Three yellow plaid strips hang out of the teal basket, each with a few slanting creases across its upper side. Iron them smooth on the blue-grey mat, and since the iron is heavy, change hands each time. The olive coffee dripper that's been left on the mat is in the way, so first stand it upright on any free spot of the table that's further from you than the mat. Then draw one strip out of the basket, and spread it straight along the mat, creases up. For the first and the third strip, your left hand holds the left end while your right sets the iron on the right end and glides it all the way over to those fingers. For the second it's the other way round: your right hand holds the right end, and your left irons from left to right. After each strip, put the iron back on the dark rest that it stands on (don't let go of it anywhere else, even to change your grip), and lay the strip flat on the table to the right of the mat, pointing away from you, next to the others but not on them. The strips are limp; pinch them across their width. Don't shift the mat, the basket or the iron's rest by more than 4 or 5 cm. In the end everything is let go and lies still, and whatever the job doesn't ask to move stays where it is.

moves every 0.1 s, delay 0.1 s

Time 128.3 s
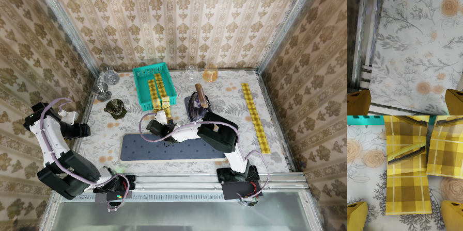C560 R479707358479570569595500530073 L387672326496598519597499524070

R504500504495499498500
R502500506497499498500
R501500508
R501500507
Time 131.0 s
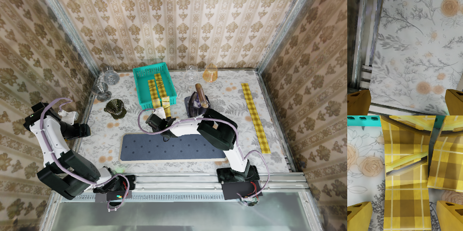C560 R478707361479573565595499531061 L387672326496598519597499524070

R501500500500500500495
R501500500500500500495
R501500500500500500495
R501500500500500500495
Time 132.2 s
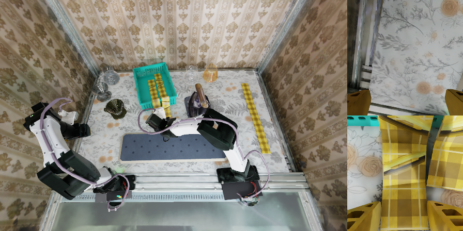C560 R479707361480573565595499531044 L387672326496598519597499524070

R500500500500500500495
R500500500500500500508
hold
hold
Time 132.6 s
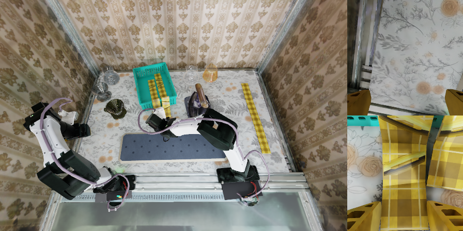C560 R479707361480573565595499531044 L387672326496598519597499524070

hold
R500499499502500501500
R500497499504500501500
R500494497508500503500
R500492495512500504500
R500489494515500505500
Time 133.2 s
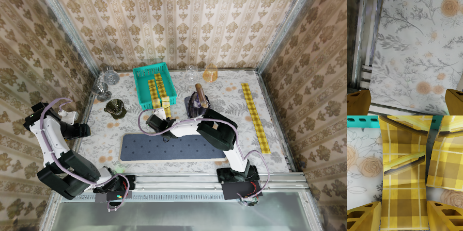C560 R479707361479569569595499530044 L387672326496598519597499524070

R500486493516500505500
R500486494513500504500
R498485494511500504500
R496486495507499505500
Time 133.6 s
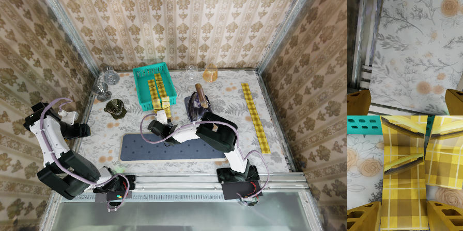C560 R480707360479560577595496529044 L387672326496598519597499524070

R495486496505499505500
R495487496503499505500
R494487496503499504500
R495487496503499504500
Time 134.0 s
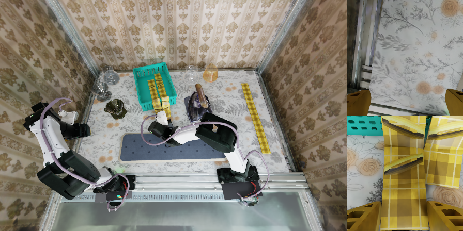C560 R480707360479559578596496529044 L387672326496598519597499524070

R494487496503499504500
R494487497502499504500
R493487498502499504500
R493488499501499505500
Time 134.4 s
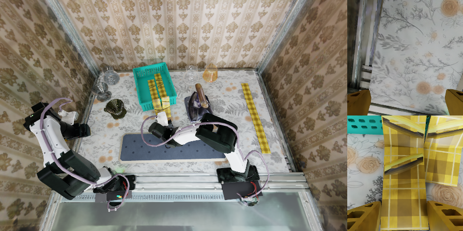C560 R481707359479558579595495529044 L387672326496598519597499524070

R493488500501499505500
R493488502501499505500
R494489502501500504500
R494492502501500504500
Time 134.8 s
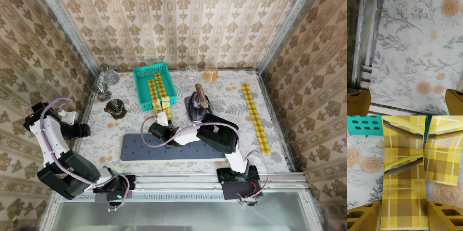C560 R480705359478558579595496530044 L387672326496598519597499524070

R495494502501500503500
R495495502
R495496502
R496496502
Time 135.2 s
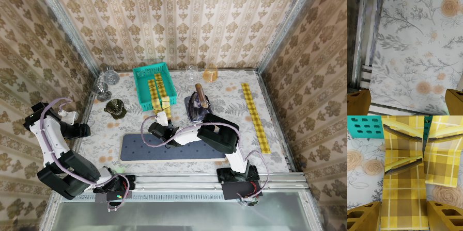C560 R480705359477557579595497530044 L387672326496598519597499524070

R496496501
R497497501
R497497501
R497498501
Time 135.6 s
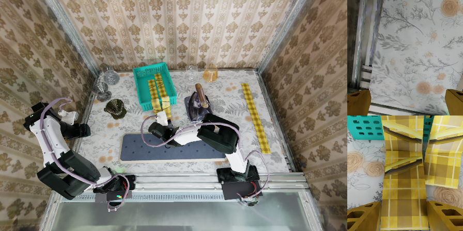C560 R480704359477557579595497530044 L387672326496598519597499524070

R498498501
hold
hold
hold
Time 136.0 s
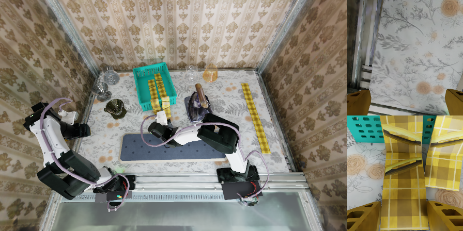C560 R479704359476556579595498530044 L387672326496598519597499524070

R500501500500500500521
R500501500500500500521
R500501500500500500512
hold
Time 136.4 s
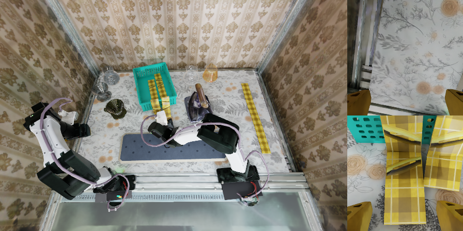C560 R479704359476556579595498530064 L387672326496598519597499524070

hold
hold
R501503499498500499500
R501505498497500499500
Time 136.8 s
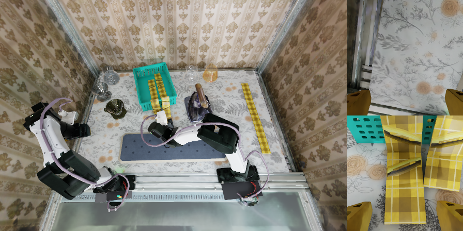C560 R479704359476556579595498530064 L387672326496598519597499524070

R502508497494500498500
R504512496492500496500
R506515496491500494500
R508516496491500494500
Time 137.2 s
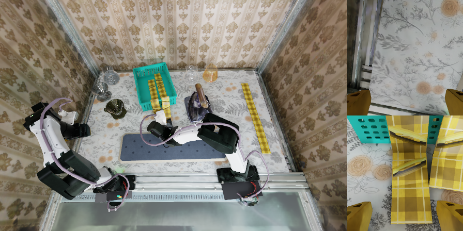C560 R477703359474559577595501531064 L387672326496598519597499524070

R509518495491501493500
R511517496493501493500
R510515498495501494500
R511515499496501494500
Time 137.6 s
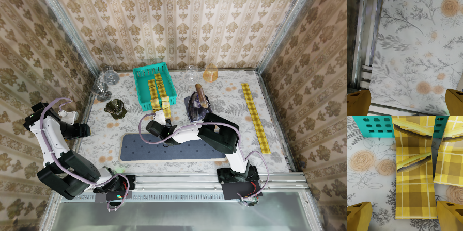C560 R477704358474562574595502532064 L387672326496598519597499524070

R511514499496501494500
R511514500497501495500
R511513500497502495500
R509512501498502496500
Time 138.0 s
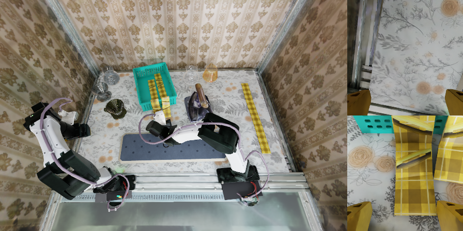C560 R477705357475564573595501532064 L387672326496598519597499524070

R508511501498501496500
R505509500499501497500
R504508499
R502507499
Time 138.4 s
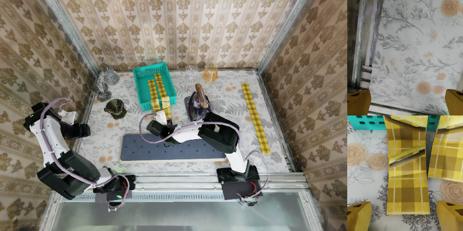C560 R479706358477565572595499531064 L387672326496598519597499524070

R502505499
R501503500
hold
hold
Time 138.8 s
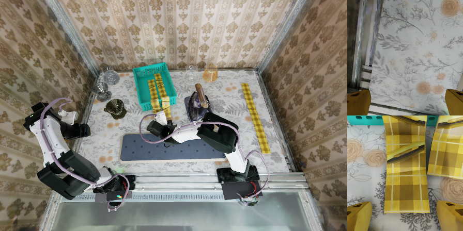C560 R479707358478566572595499530064 L387672326496598519597499524070

R500501501497500499500
R500501502495500498500
R500502504488500496500
R500503506482500494500
R500504505478500493500
R502505502475499492500
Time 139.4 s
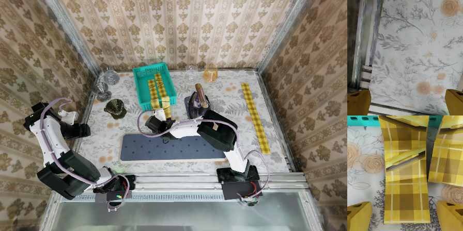C560 R478706362481574564596499529064 L387672326496598519597499524070

R505509496478499492505
R507510492481498492505
R507510489486498494500
R505507490491498496500
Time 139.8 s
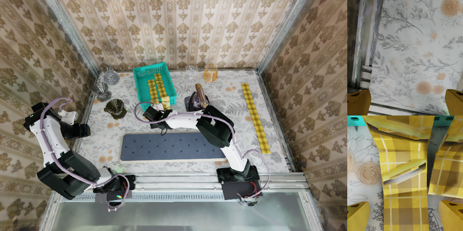C560 R478707362486585551596499529068 L387672326496598519597499524070

R503503492494499498500
R502503494496499499500
R501502495496499499500
R501502495497499499500
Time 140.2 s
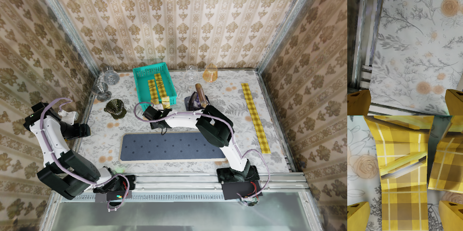C560 R478708362486586549596499529068 L387672326496598519597499524070

R501502496497499499500
R501502497
R501502498
R501502499
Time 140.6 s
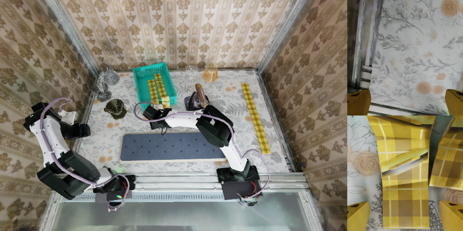C560 R478708361486587547596499529068 L387672326496598519597499524070

R501501499
hold
R501502499
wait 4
R501501500500500499495
R501501500500500499495
R501502500500500499495
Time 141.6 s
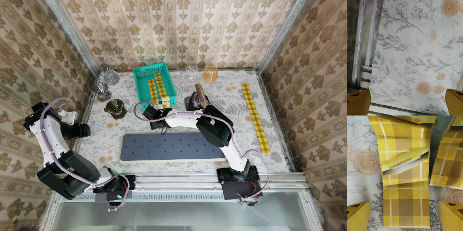C560 R478708361486587546596500530064 L387672326496598519597499524070

R501502500500500499495
R501501500500500499495
R502501500500500499495
R502502500500500499495
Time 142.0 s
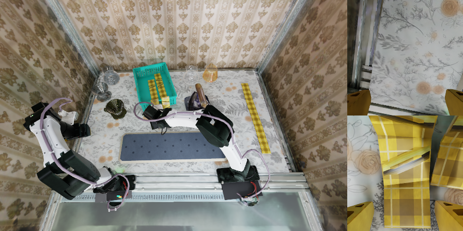C560 R478708361486588546595500530058 L387672326496598519597499524070

R502501500500500499495
R502501500500500499495
R502501500500500500495
R502501501501500500495
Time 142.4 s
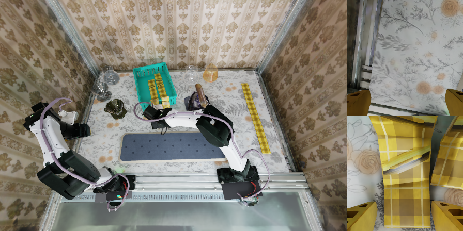C560 R478708361486588546595500530052 L387672326496598519597499524070

R502501500501500500495
R502501500500500500495
R502501500500500499495
R502501500500500499495
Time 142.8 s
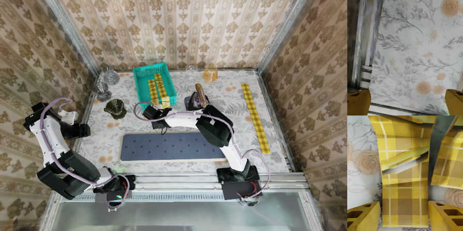C560 R478708361486588546595500530045 L387672326496598519597499524070

R502501500500500499495
R502501500500500499495
R502501500500500499495
R502501500500500499508
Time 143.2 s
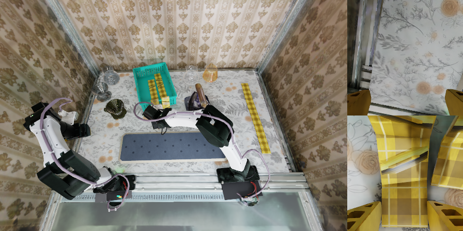C560 R478708361486588546595500530044 L387672326496598519597499524070

R502501500
R502502500
R502502500
R502502500
R500500500
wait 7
R500497501501500500500
R500493501502500501500
R499483502506500502500
R498473504509500503500
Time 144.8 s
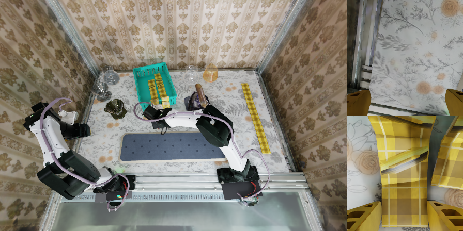C560 R478708361486587546595500530044 L387672326496598519597499524070

R497456506515500505500
R496439508520500506500
R492418511525501510500
R484421511522500513500
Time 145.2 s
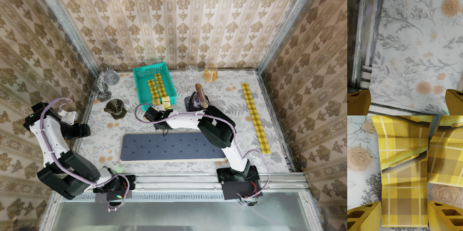C560 R482704361490584554595492530044 L387672326496598519597499524070

R481410513524500516500
R483428512519501515500
R484419511522501516500
R484430508518500515500
